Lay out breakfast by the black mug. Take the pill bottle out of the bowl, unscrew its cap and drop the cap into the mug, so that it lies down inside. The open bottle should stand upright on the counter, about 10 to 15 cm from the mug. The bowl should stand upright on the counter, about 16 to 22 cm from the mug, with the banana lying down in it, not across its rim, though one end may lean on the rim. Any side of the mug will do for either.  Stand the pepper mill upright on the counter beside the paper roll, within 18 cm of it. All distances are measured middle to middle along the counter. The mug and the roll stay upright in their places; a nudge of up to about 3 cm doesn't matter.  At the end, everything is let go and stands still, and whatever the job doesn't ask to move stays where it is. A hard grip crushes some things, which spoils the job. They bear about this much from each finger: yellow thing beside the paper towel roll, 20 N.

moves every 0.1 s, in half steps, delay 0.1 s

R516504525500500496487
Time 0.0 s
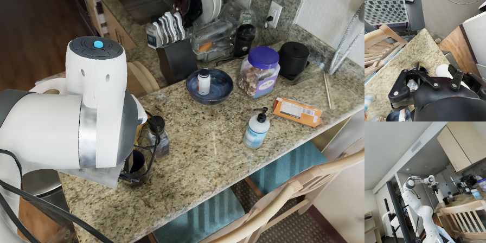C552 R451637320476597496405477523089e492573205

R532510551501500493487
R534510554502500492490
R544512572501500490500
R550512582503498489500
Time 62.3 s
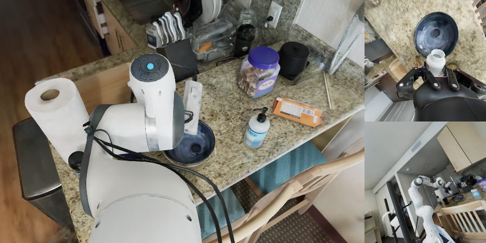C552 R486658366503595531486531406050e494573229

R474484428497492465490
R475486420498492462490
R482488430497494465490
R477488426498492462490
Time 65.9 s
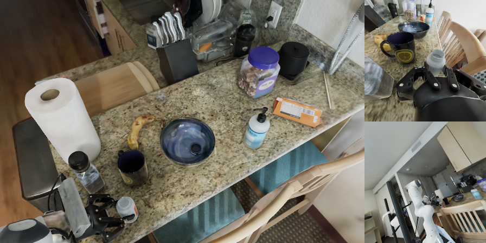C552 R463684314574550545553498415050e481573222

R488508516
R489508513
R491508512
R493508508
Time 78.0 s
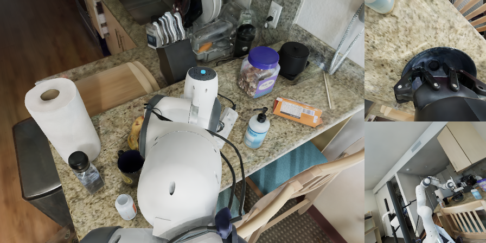C552 R513692368500600499452499412062e497582258

R501498497500500500460
R501498497500500500460
R499498498500500500460
R498498496500500500460
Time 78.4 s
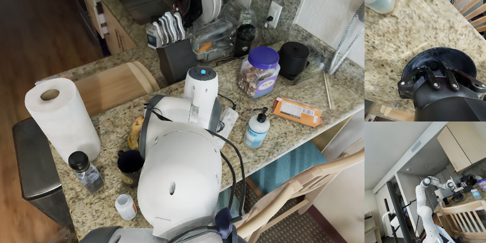C552 R513692368500600499452499412040e497582258

R498498496500500500461
R498498496500500500461
R500498496500500500461
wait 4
R498476496
R495452496500502500490
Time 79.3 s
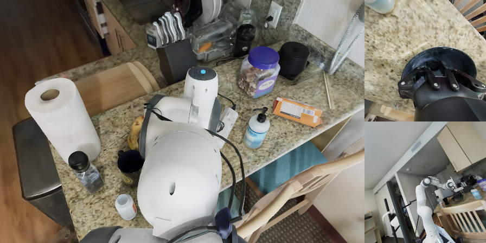C552 R513692368500600499452499412039e497581258

R467428482500514500490
R439412472500524500490
R419418465500530500490
R412430459499532498490
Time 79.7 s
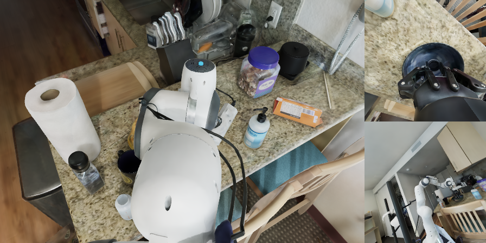C552 R509683366499600499448499415039e496579253

R420448457499530498490
R425462455498530496490
R428466455500530496490
R432470455500530496490
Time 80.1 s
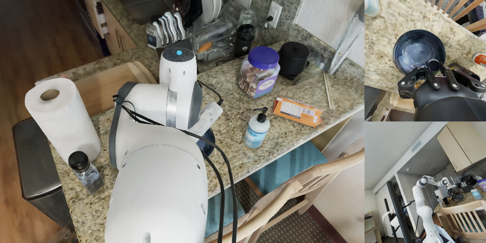C552 R495673361498600499437498422039e494576246

R429468454500530496490
R428468453500530496490
R432470455500528496490
R429474454500530496490
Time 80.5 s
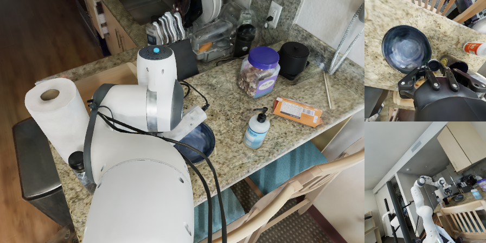C552 R483668356497600499428497431039e492574240

R427476454500530496490
R429480454500530496490
R434494459500528496490
R444506465500526496490
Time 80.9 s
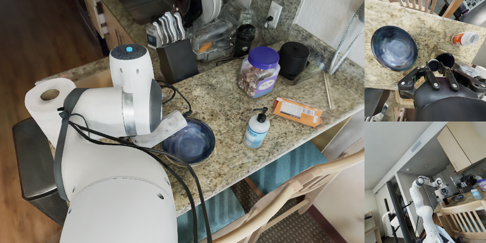C552 R472663350498600499420498440039e491573234

R456516469500522496490
R466520475500520496490
R474518482503518496490
R485512490503514496490
